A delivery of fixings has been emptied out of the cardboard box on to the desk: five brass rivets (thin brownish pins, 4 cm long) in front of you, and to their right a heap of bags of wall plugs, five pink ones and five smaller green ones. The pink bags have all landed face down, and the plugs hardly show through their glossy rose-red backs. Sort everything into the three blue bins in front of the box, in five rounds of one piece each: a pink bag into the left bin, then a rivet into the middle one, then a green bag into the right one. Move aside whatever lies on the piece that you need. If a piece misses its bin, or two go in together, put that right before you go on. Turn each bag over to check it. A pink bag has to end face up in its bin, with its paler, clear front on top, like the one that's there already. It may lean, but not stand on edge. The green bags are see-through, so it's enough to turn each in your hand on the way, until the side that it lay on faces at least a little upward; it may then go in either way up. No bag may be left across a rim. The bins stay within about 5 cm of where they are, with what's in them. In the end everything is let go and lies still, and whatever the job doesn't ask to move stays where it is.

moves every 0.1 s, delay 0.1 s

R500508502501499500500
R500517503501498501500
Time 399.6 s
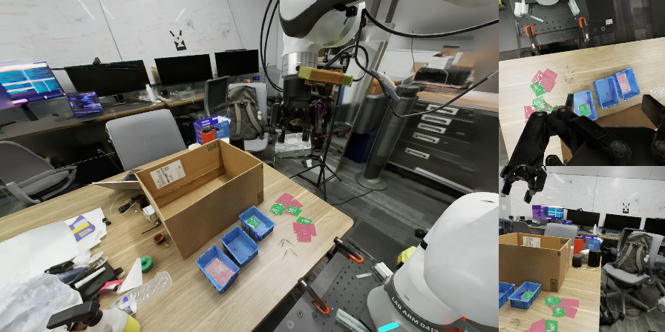C536 R527570362494593463413478457081e597498287

R500540508504493502500
R501561513506489503500
R503580516511480504500
R505591518515472505500
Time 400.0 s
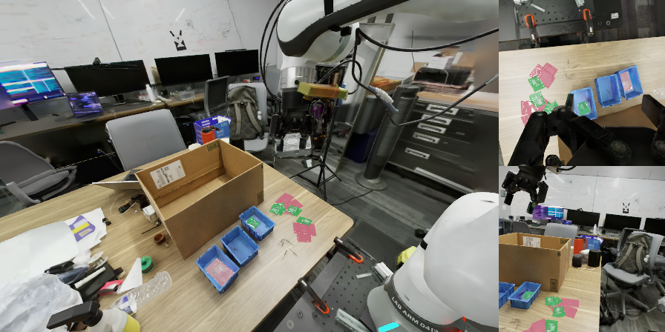C536 R526584365494594467417477449081e596498288

R505596517519463506500
R505596516521457505500
R505594516521457504500
R505593516519459502500
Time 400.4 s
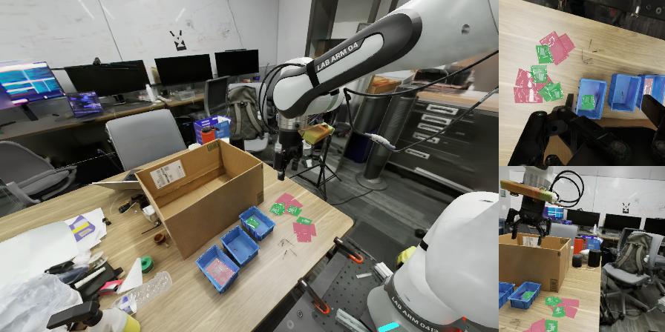C536 R527617371498599487448488415081e592498294

R504584516515468501500
R503576515511476500500
R502558514507484499500
R501544513505489499500
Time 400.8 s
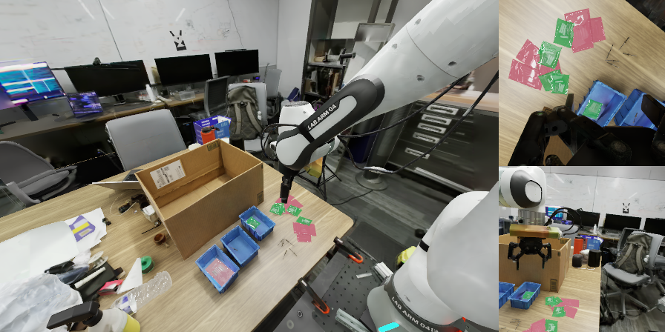C536 R528639374500600498469498405081e585500302

R500525511503493499500
R500512509502495500500
R500502508502497500500
R499498508502497500500
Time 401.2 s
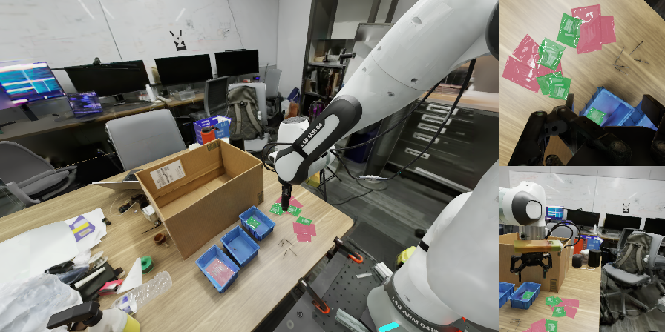C536 R528645375501600498473498404081e581501306

R499497507502498500500
R499497507
R500498505
R500499503
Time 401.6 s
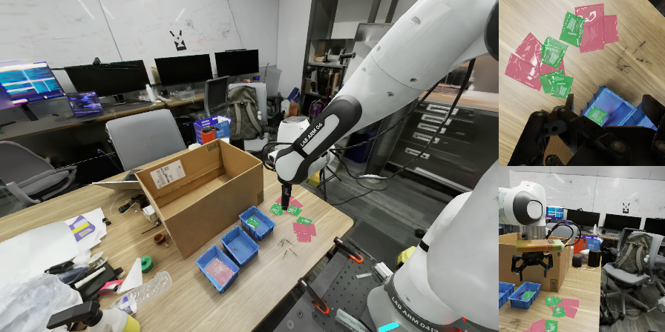C536 R528644376501600500474500403081e581501307

hold
hold
hold
R505504501500500500480
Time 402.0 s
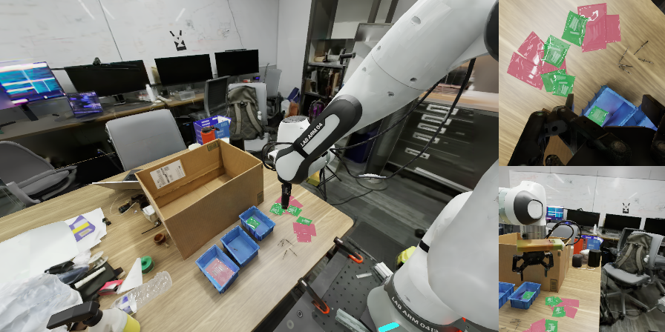C536 R528644377501600500474500403080e581501307

R510509502500500500480
R519516503499512504482
R526523502497525507492
R528525500494540510500
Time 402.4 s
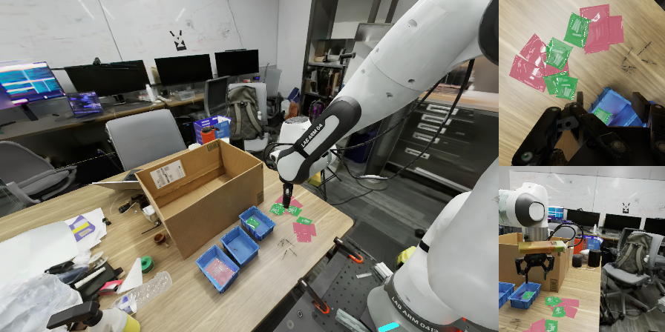C536 R532647378498600500467499406061e580501308

R527523500492550512500
R522519499489556513500
R517516499488559513500
R514513499486560512500
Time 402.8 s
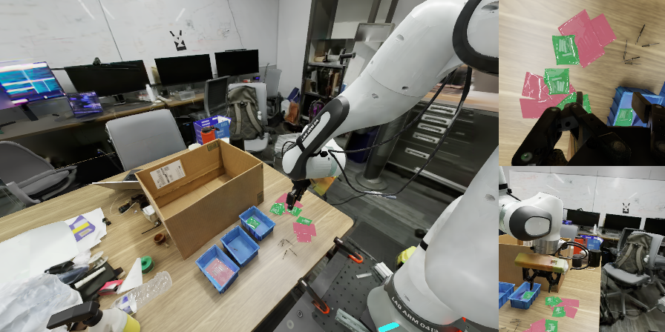C536 R539653379481598495422482440061e580502312

R512512499484561511500
R511511499482561510500
R510511499480560510500
R508510498478560510500
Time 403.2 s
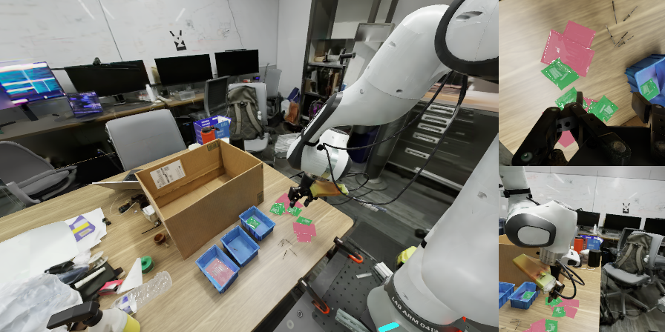C536 R544657379469595495405469498061e579503315

R505509498477560511500
R503508500476560511500
R502507501476559511500
R502508502475559512500
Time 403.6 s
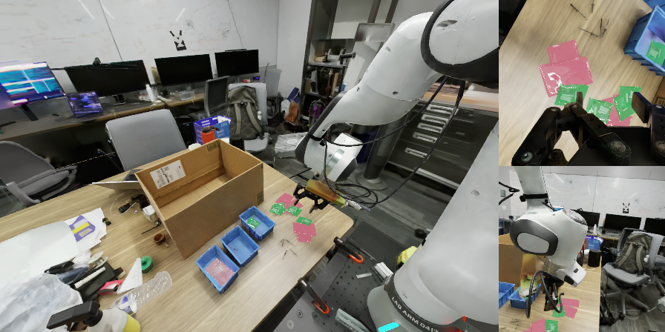C536 R548659379459591498424467557061e579504318

R503508502475560512500
R504509502474560513500
R504509503474560513500
R504511503474559514500
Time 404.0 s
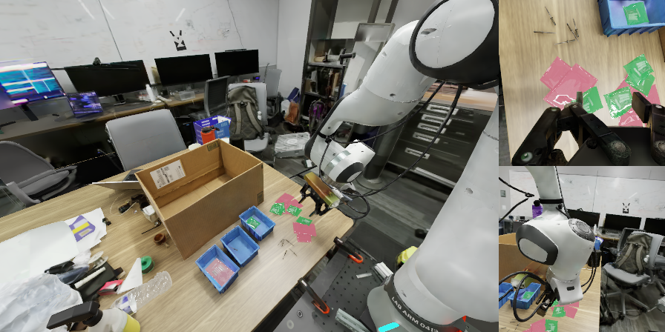C536 R551662380451587503466478591061e579506321

R505512504475559515500
R506516504475558516500
R507519504475557517500
R506528504477552517500
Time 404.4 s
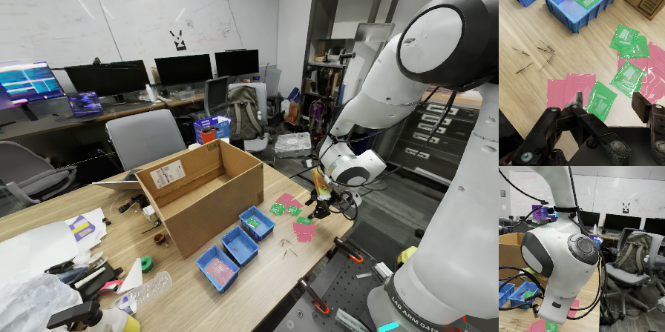C536 R554666380446583513523500597061e579508326

R504535504479547517500
R501536505485532513500
R498535506491520509500
R496528507495511506500
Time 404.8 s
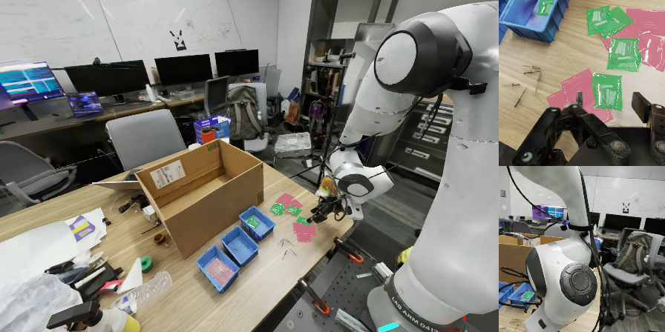C536 R557676380443580520554518582061e577513334

R494522507497507504500
R493515506499506504500
R492510506500505504500
R492506505500504504500
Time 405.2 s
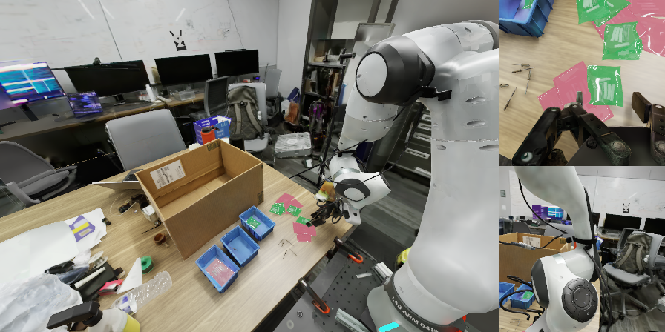C536 R557682380443580519556521580061e575518340

R492505504501504504500
R492504504501504504500
R492503503501504504500
R492503503501503504500
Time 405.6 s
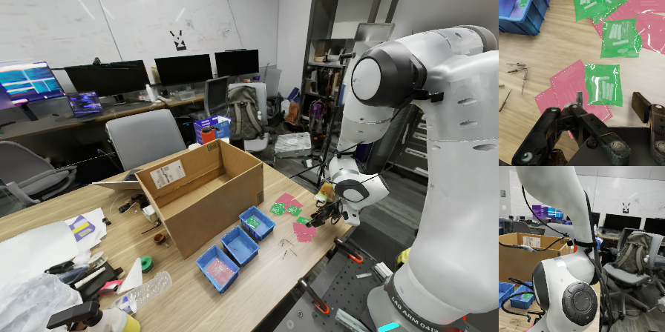C536 R557683381443580519557521580061e574520342

R491503503501503504500
R491502503501503504500
R491501503501504504500
R491500503501504504500
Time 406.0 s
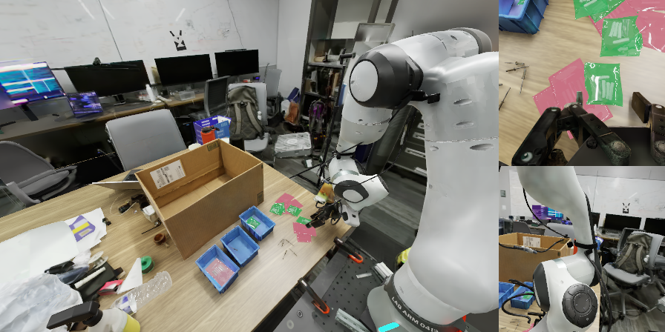C536 R557684381443580519556521580061e574520342

R491499503501503504500
R491499502501503504500
R493499502501503504500
R496500501500502503500
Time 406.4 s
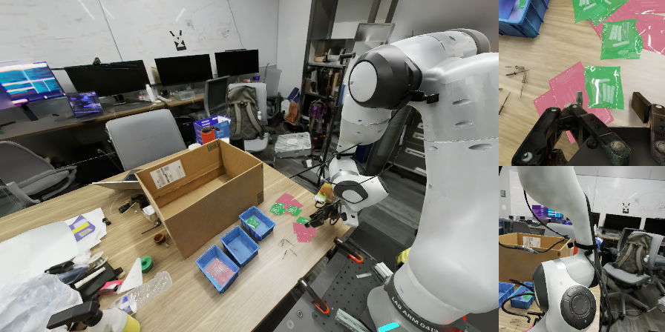C536 R556684381442578521558522579061e574521343

hold
hold
hold
hold
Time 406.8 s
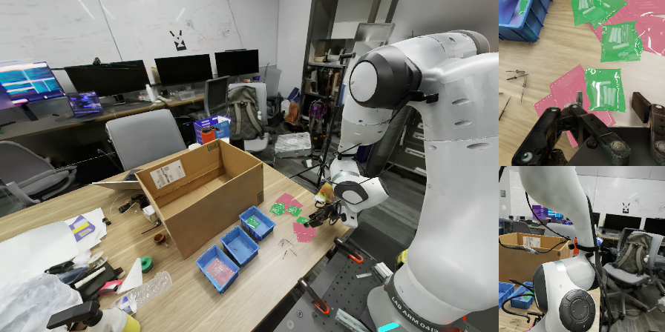C536 R556684382441577522558523578061e575521343

hold
hold
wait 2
R499500498500500499460
R499500498500500499460
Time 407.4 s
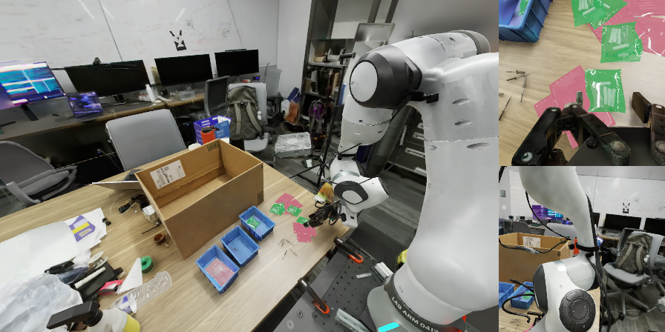C536 R555684382441577522558523578059e575521343

R499500498500500499460
R500500498500500499460
R500491498500500499460
R500483498500500499460
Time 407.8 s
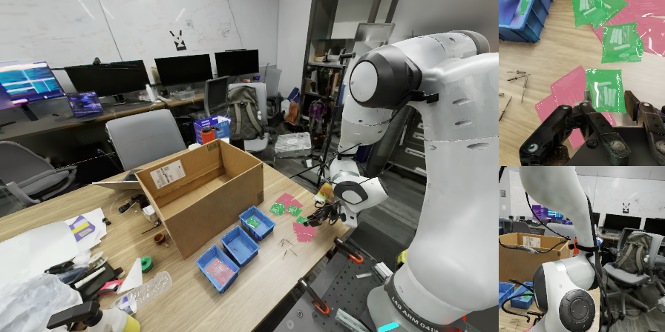C536 R555684382440577522558523578042e575520342

R503466500503500499460
R506449502504500498490
R521448511509500498490
R535452520512500498490
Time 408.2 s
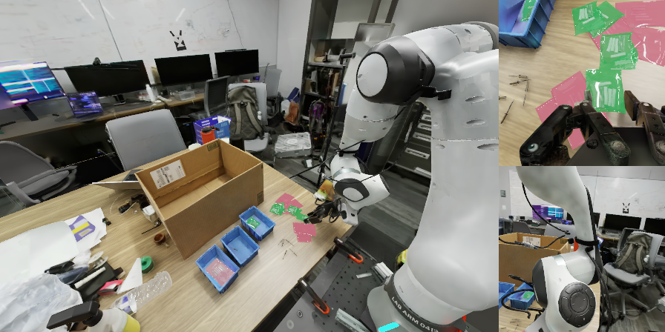C536 R557675385441577527558517579041e578516338

R550470527515500498490
R559488531516500497490
R547510523513499498490
R533527517509499499490
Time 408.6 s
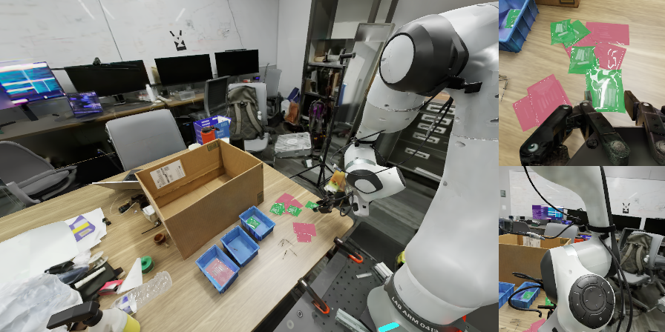C536 R572670393444573539559503580041e583514337

R517535510505499499490
R507538506
R503532505
R501525505
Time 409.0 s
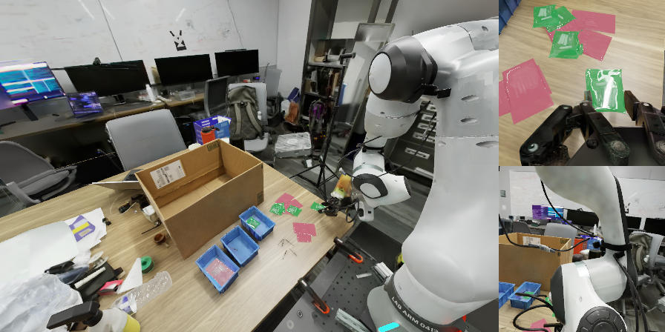C536 R574679394444573540559500581041e583519343

R501517505
R500512504
R500508503
R500506503
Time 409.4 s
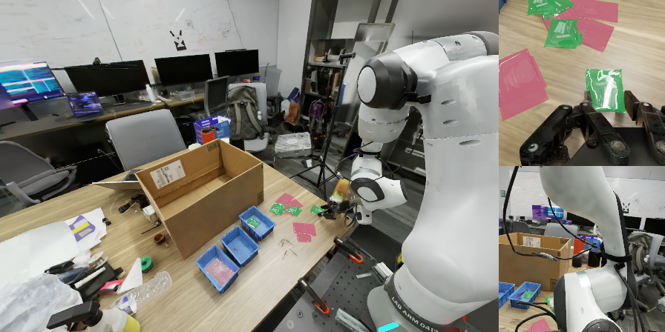C536 R575683395444573540558500581041e582523347

R500505503
R500505503
R500505502
R500505502
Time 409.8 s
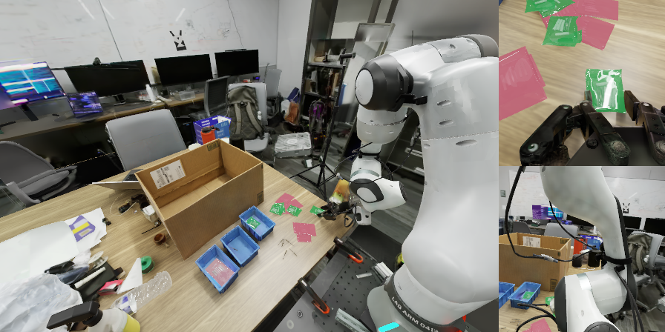C536 R575684395444573540558500581041e582524348

R500504502
R500503502
R500502502
R500501502
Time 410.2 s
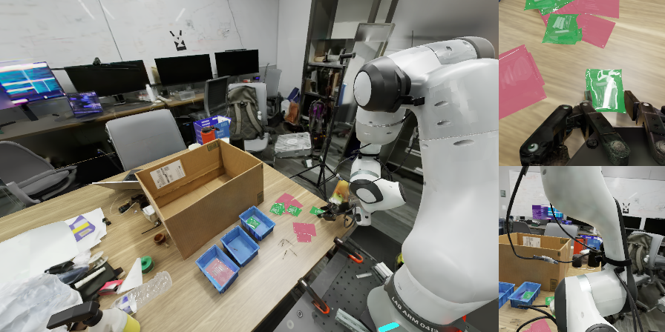C536 R575685395444573540558500581041e581525349

R500501502
hold
hold
hold
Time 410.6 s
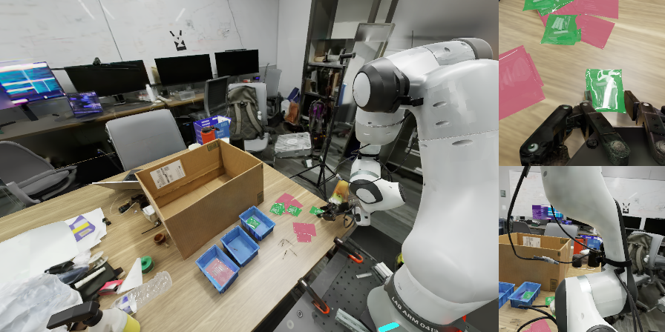C536 R574685395444573540558500581041e581525349

hold
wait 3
R499499500500500500534
R500499500500500500534
R499492499500500500534
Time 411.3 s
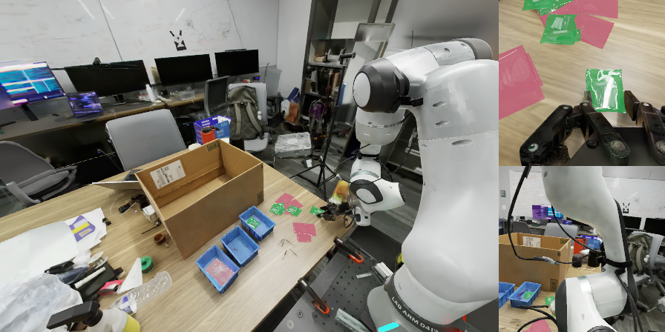C536 R574685395444572540559500581048e582525349

R499485499500500500527
R495474494500497499518
R492463488499494498509
R480464470497481494500
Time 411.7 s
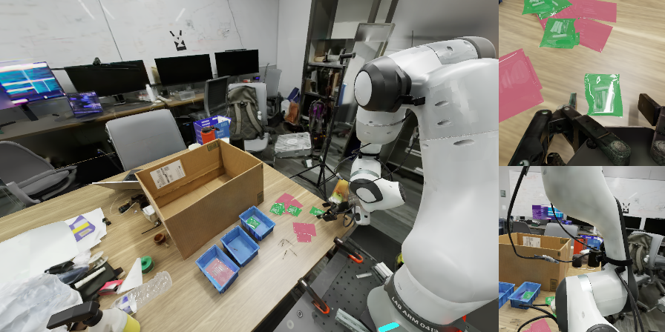C536 R573681395443572539555499583075e581522346

R468468454495470490500
R459478443494464490500
R454486438494463491500
R462498446495473493500
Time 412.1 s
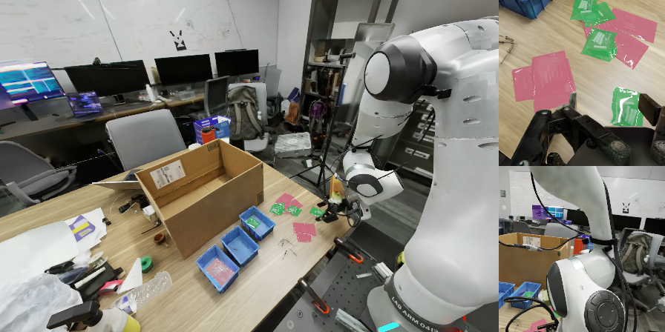C536 R561676382438577517524498597075e579517340

R473507456496484495500
R488513470498492496500
R498516480499496496500
R504517489500498496500
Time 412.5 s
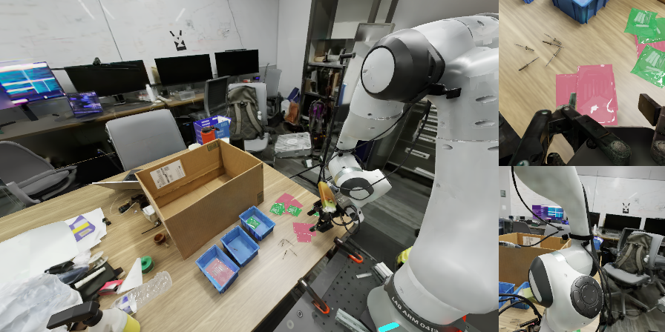C536 R554679374438578509515500599075e576516338

R504516493499499496500
R503513496499499497500
R502511499
R501509500
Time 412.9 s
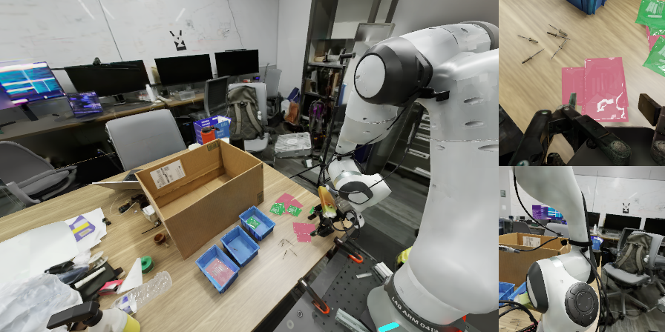C536 R555682372439579508514501599075e574519341

R501508500
R501507500
R500506500
R500506500
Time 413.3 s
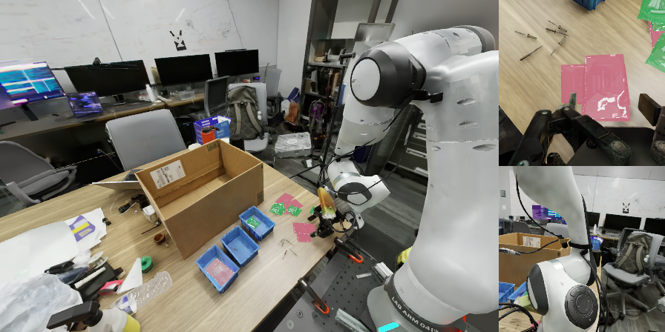C536 R555684372439579508514501599075e574520342

R500506500
R500505500
R500503500
R500502500
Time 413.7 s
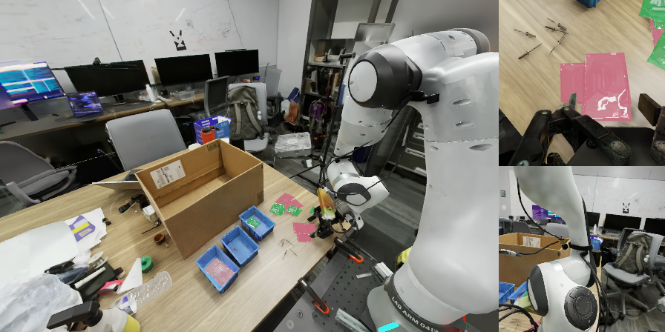C536 R555685372440579508514501599075e573521342

hold
hold
hold
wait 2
R502501500
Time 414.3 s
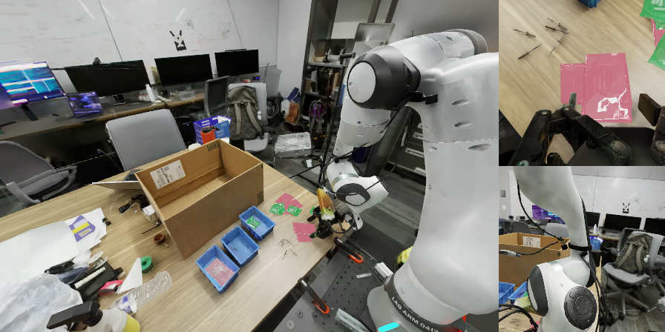C536 R554685372440579508514501599075e573521343

R503500500
R503500500
R503500501
R502500500
hold
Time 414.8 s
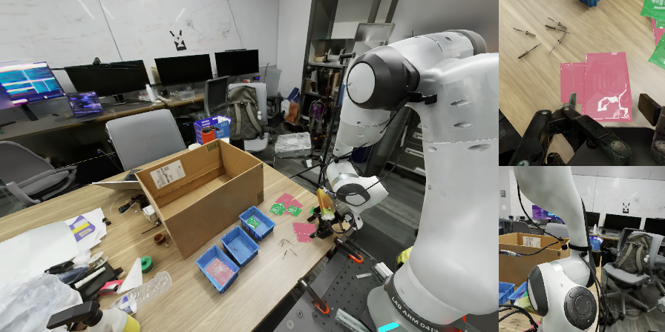C536 R555685372440580508514501599075e573521343

hold
hold
R500500500500500500460
R500500500500500500460
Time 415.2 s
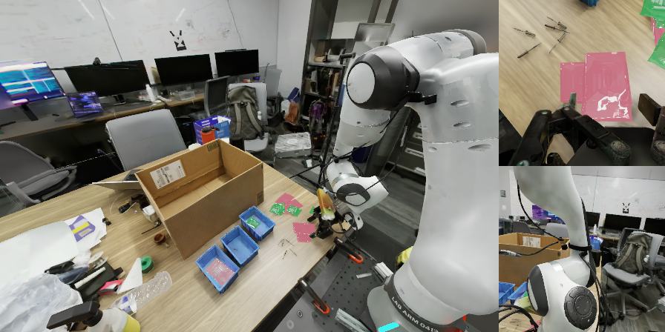C536 R555685372440580508514500599068e573521343

R500500500500500500460
R500500500500500500460
R500492500500500500460
R499484499500500500460
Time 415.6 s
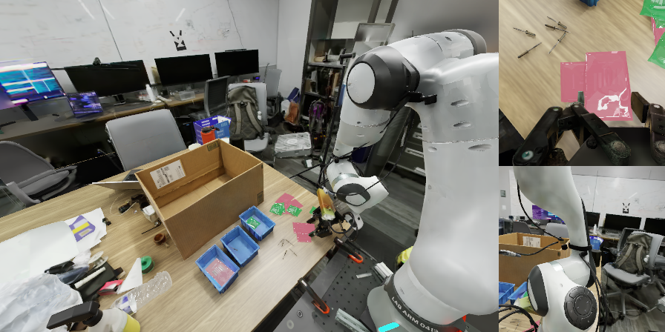C536 R555685372440580508514500599058e573520342

R498463499501497495460
R496442497502494490490
R494426495503491486490
R491416494504489484490
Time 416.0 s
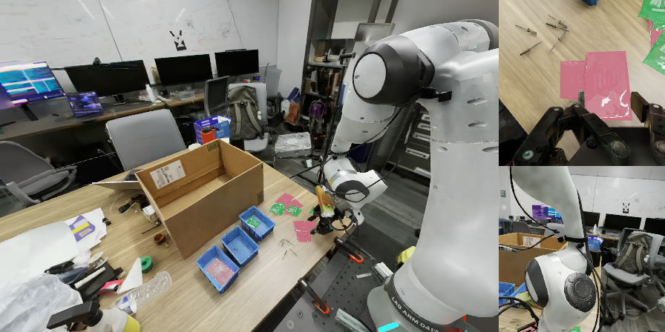C536 R556678373448585506508499600057e575514333

R491422492504489485490
R493431490503489486490
R496444489503490488490
R499453489502491488490
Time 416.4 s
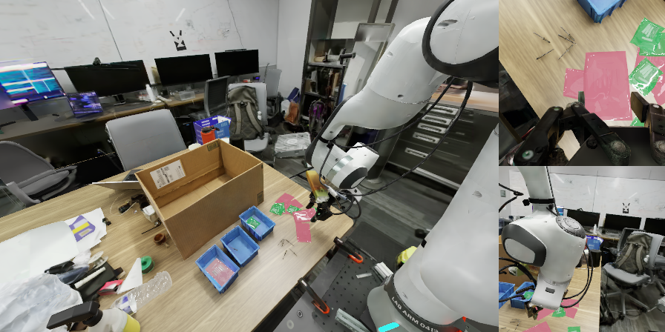C536 R553659373463593502494496600057e582503313

R498459489502491487490
R496461489502491486490
R489464486502487483490
R482467482501484480490
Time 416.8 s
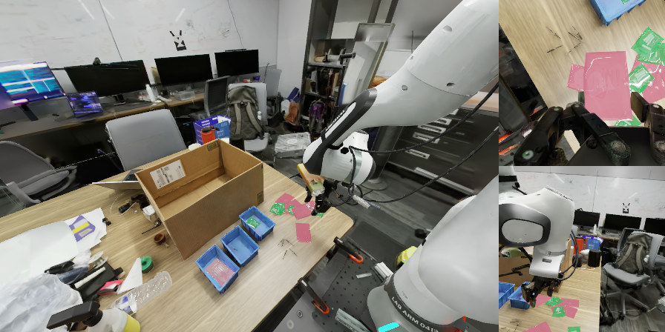C536 R550648372476597500481496598057e589499301

R470474475499477474490
R461480472497471468490
R452484473496464466490
R447488476495458465490
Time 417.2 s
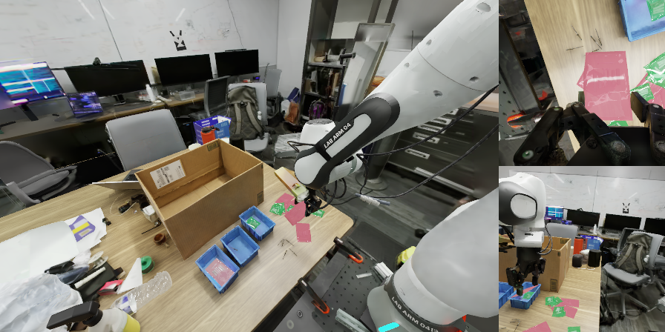C536 R538642362504600495453506588057e586499295

R441491478496453471490
R436495479496450477490
R435497480502448488490
R436496481506445497490
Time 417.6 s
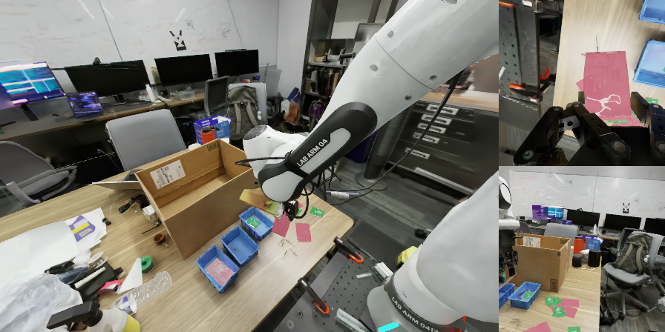C536 R517639352527596502419521554057e578500299

R442494484513447505490
R446492486518450512490
R455492487521456514490
R465491487523461515490
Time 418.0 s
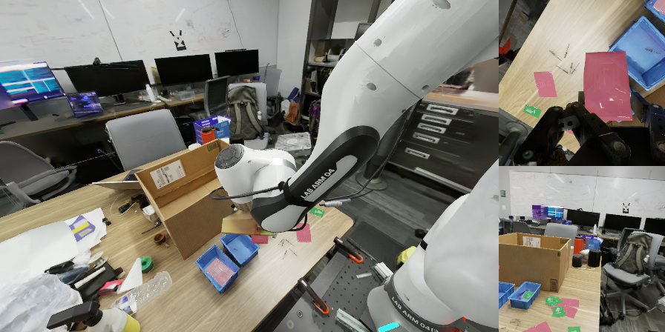C536 R496639346510596526401508508057e575500298

R472490488523469514490
R476490488522475514490
R476490489522479514490
R474490491522481514490
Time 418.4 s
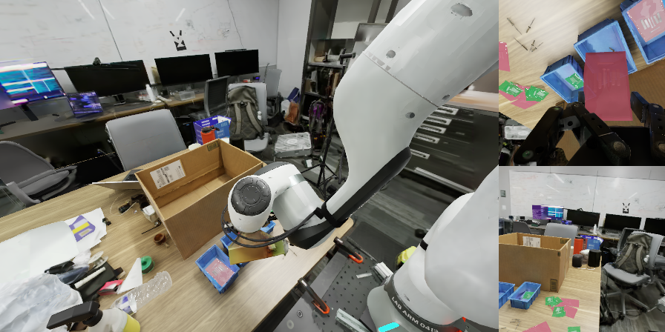C536 R486638342485587546403495478057e575500296

R468490489524481515490
R462491488526480515490
R450491485531481517490
R438490481533480519490
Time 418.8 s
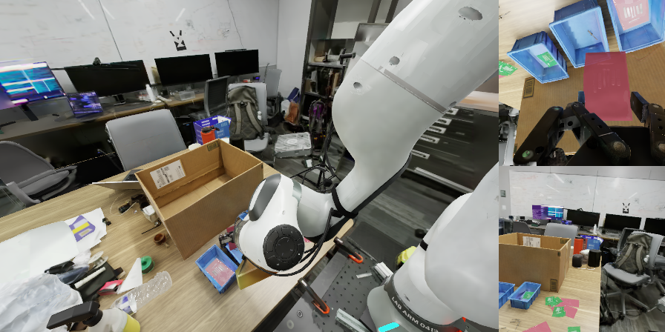C536 R476635337461566564412492453057e569502297

R435502478531482518490
R438515479528485517490
R453536487524488514490
R466553493522490513490
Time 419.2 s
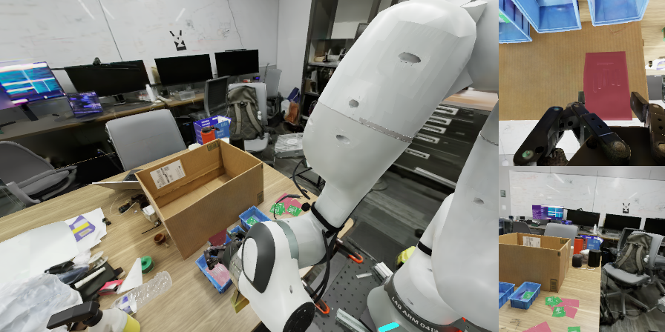C536 R463636332443540572420497439057e557509304

R477556499516493510490e423574558
R484553502511495508490e439572553
R486535503505498506490
R487517505502499505490
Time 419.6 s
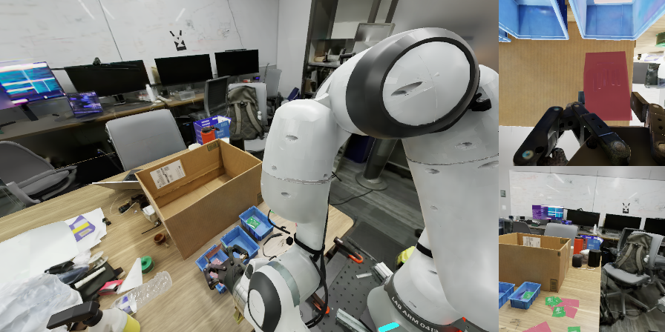C536 R461653331437526573425502434057e538524316

R487501505501499505490
R487491504502499505490
R489488504502498504490
R491489503502498504490
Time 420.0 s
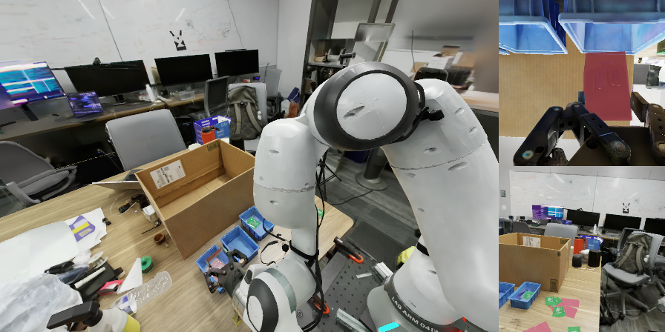C536 R459655331437525574424501435057e535530320

R494491502501499503490
R497494502
R498496500
R499498499
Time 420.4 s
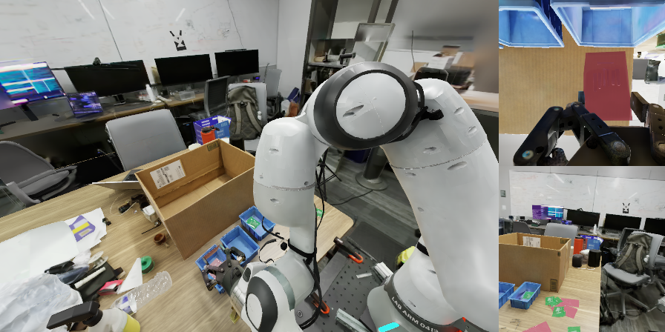C536 R457653332436523573425500434057e535530320

R500499498
hold
hold
hold
